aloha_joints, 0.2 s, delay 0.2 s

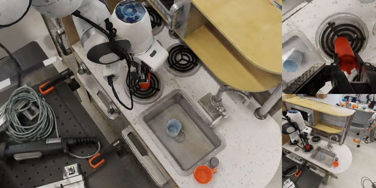R joints 24 45 -15 -121 27 168 18, 556 49 96, 7 -4 -100, 49 87 0, 32. Camera 267 -369 1144, 22 32 -92, 83 -55 0
[0.427, 0.791, -0.254, -2.117, 0.474, 2.936, 0.306, 0.36]

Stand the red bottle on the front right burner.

[0.431, 0.779, -0.258, -2.127, 0.471, 2.932, 0.309, 0.71]
